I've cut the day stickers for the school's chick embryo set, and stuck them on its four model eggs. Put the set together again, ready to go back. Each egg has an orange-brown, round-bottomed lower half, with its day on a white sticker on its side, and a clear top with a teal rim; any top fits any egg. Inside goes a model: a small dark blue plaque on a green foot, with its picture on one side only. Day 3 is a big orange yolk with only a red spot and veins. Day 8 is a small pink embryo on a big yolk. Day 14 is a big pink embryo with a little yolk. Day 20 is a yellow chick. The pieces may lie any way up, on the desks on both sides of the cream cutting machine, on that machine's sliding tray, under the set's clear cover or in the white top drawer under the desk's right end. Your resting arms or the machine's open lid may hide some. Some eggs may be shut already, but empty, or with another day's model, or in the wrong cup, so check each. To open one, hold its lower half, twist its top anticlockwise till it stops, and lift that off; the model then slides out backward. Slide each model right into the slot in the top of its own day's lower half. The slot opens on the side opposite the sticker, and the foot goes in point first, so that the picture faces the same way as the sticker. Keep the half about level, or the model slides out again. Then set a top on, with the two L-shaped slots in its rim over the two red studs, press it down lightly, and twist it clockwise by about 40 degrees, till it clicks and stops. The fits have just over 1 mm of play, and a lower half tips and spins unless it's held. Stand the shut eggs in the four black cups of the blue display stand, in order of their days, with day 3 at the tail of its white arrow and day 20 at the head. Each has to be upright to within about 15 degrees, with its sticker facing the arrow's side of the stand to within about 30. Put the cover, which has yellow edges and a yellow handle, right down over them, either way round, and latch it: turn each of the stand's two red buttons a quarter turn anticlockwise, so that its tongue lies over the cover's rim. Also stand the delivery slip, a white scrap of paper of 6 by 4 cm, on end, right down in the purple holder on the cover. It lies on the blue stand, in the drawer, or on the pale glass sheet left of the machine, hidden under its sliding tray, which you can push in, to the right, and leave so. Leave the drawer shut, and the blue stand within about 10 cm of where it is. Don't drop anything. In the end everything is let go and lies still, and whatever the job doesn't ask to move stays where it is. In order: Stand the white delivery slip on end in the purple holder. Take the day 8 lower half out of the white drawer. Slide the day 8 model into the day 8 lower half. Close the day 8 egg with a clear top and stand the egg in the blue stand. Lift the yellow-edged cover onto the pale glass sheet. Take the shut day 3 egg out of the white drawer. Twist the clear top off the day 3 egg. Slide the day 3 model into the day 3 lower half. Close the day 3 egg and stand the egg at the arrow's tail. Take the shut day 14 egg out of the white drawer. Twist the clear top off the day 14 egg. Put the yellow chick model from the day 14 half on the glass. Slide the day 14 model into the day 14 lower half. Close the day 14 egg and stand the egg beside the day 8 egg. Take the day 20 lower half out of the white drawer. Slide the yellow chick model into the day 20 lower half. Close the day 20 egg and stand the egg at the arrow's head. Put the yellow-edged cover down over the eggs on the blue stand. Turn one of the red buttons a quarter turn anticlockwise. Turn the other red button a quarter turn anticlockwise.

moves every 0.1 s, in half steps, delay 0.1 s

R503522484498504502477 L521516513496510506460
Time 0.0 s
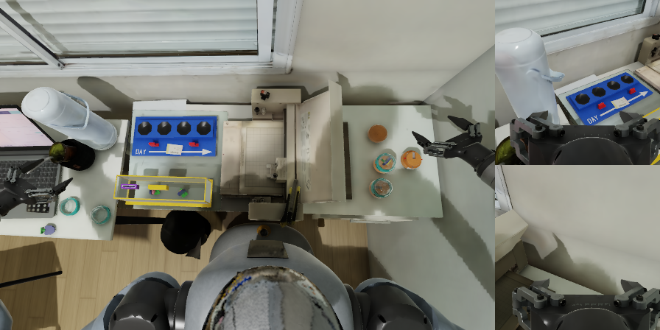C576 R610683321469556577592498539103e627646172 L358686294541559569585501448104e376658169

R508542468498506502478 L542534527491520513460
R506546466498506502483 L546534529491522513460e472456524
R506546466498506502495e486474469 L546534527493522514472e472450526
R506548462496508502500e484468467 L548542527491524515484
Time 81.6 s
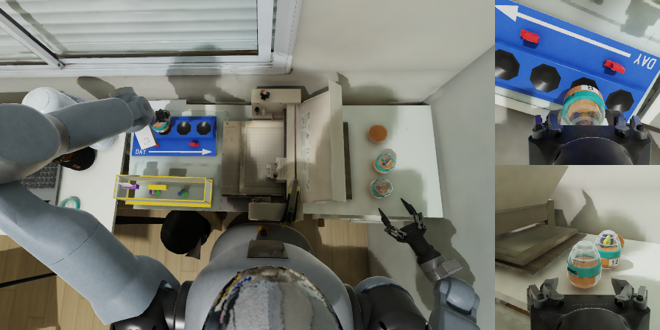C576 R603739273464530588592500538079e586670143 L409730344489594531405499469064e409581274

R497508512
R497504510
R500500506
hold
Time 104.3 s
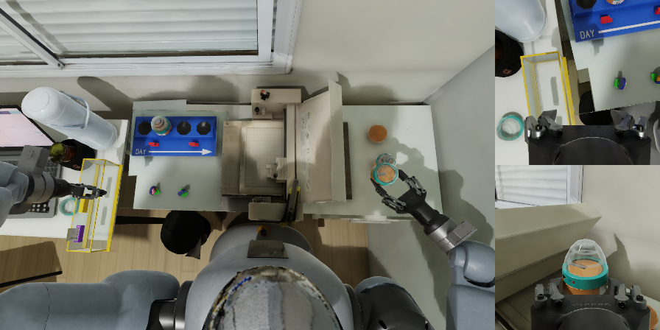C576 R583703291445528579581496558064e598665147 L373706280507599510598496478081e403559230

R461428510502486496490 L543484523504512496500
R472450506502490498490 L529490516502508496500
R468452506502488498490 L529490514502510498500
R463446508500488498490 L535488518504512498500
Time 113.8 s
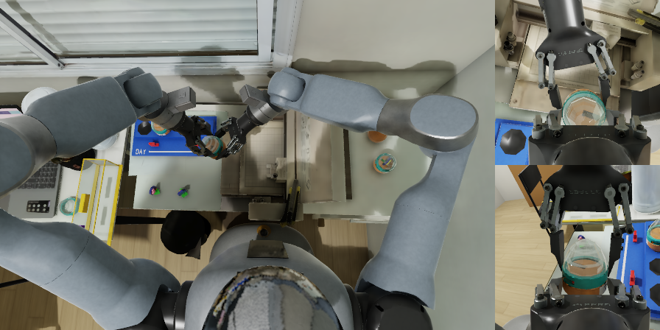C576 R461711312429560463474526593064e584628294 L462706312539591485508481402064e409572265

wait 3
L500500500494488502490
L500500500488476503490
L498500500486470505490
L498502500488470505490
L498502500488470507490
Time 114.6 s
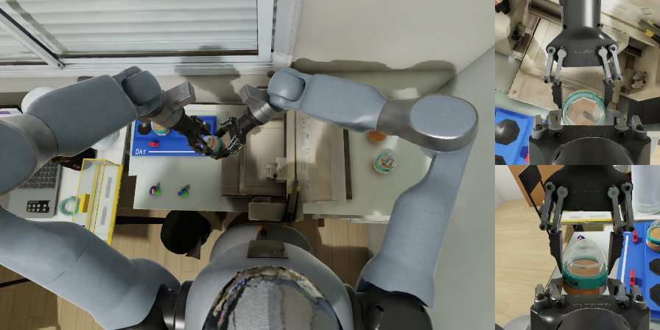C576 R461711312429560463474526593064e584628294 L462706313540590485525473407064e410572265

L498500498486470505490
L498500498486470505490e498500498
L498500498488470505490
L500500498488470505490
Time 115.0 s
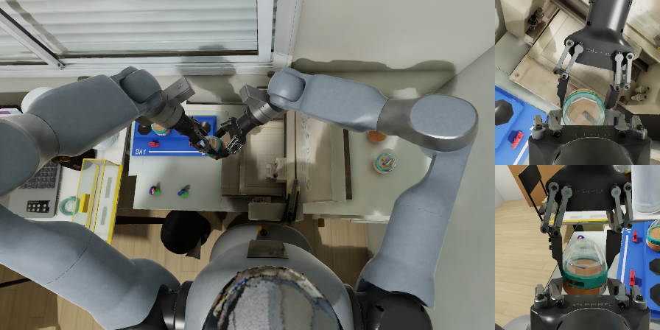C576 R461711312429560463474526593064e584628294 L462706313540590485545466418064e411572265

L500500498486470505490
L498500498486470505490e544482507
L498500498486470505490e556478507
L498500498492484506490
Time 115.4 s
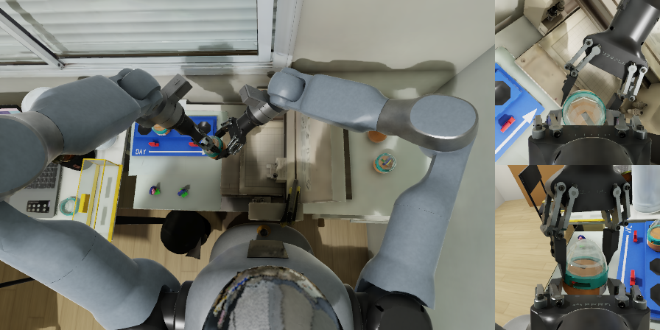C576 R461711311429560463474526593064e584628294 L462706312541590485563460433064e414571266

hold
hold
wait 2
L496494500
L496490500502502500490
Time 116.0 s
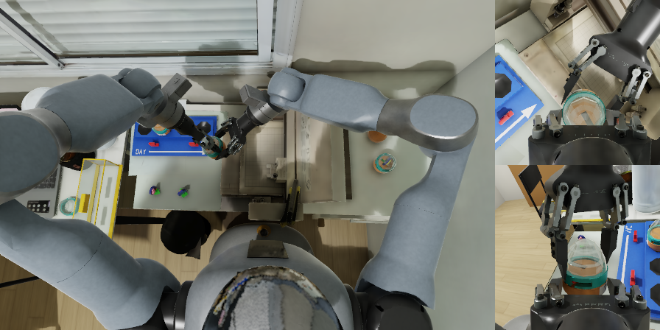C576 R461711311429560463474526593064e584628294 L462706312540590484567460437064e418569266

L496492500
L496492500e522490497
L496490500e524490497
L496490502
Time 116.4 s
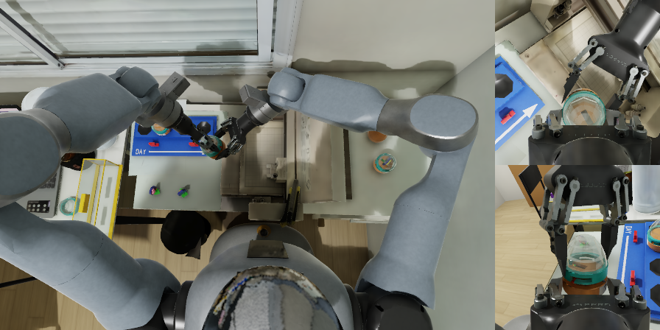C576 R461711311429560463474526593064e584628294 L461704312540591485566460436064e420568265

L496490502500502498490
L494490502
L494490504
L498494504e510494497
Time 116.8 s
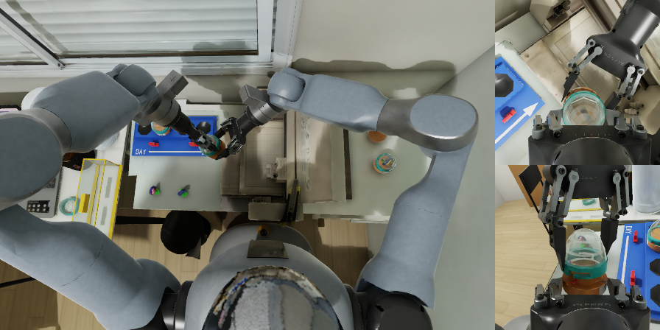C576 R461711311429560463474526593064e584628294 L460703312540590484565460436064e421567265

Le510496499
hold
hold
hold
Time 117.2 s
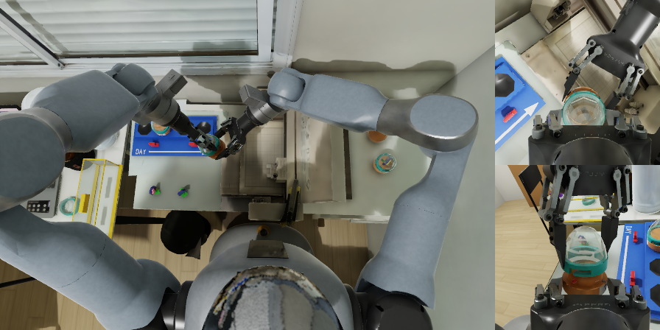C576 R461711311429560463474526593064e584628294 L460702313540590484565460436064e422566264

L488470505
L473442510
L447450511504500506490
L432474502503502510490
L446490495502502508490
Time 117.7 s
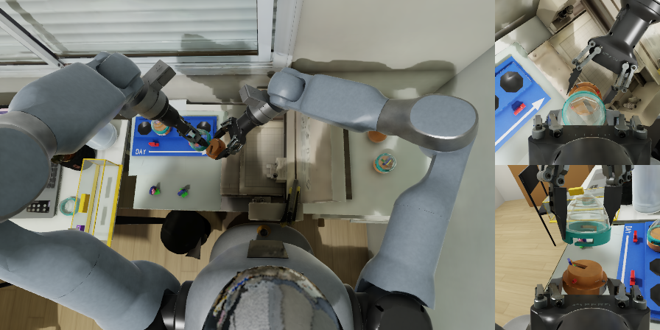C576 R461711311429560463474526593064e584628294 L453694314538591484565462435064e421563260

L456516491502502508490e508496500
L457540483501502510490e509502509
L448556473499502514490
L467540478500502508490
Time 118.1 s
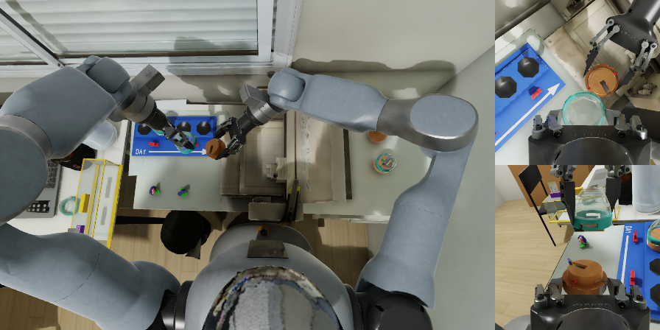C576 R461711311429560463474526593064e584628294 L443698312531594486567468433064e421563259

L473542478500502508490
L465552478501504510490
L460562469501504512490
L473542476502502508490
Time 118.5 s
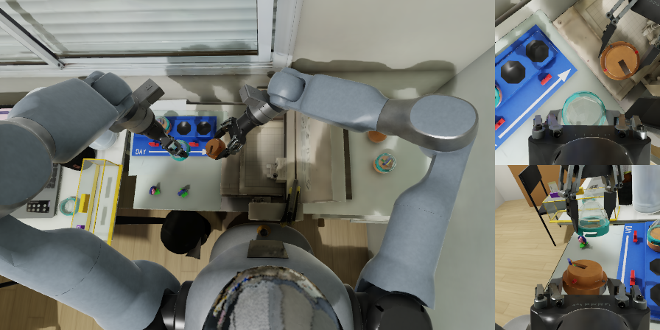C576 R461711311429560463474526593064e584628294 L435707309524596487568474431064e421565261

L478544475502504508490e482512507
L469554476503504510490e475518511
L470564470503504510490
L479542477502504506490
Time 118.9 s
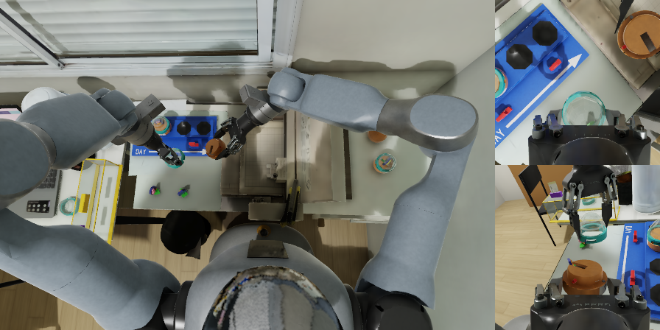C576 R461711311429560463474526593064e584628294 L429717306517598490568481429064e418567263

L477544477504504508490
L469556480507504510490
L466566468505506512490e475530522
L476544474502504508490e479522515
